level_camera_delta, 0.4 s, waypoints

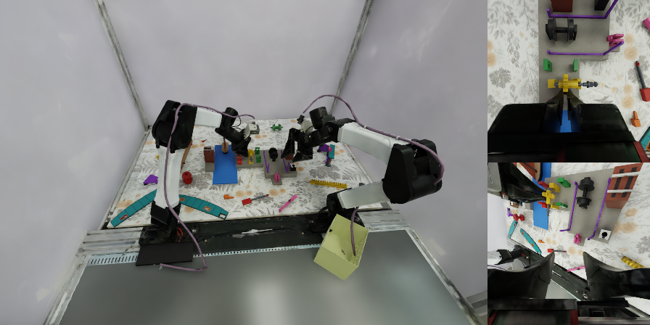R 185 559 630, -55 71 44, 83 51 23, 61. L 15 639 743, 73 68 6, 8 1 -100, 9. Camera 707, 0 69 73, 100 0 0

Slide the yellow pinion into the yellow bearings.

R500500500501500499499 L500504500500500500491
